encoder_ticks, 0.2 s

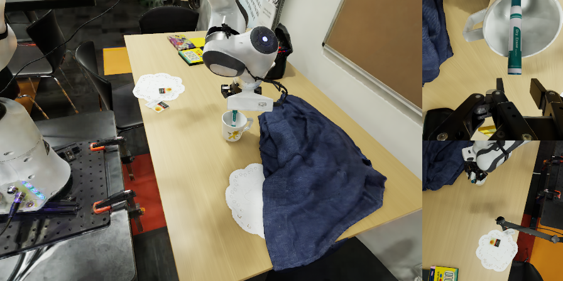R joints -19 35 27 -117 36 157 -101, 631 135 145, 18 48 -86, -94 34 -1, 40. Camera 252 -468 650, 30 62 -72, 93 -36 8
1833,2443,2354,719,2456,3837,902,40

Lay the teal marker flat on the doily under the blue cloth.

1847,2474,2345,730,2453,3859,915,40
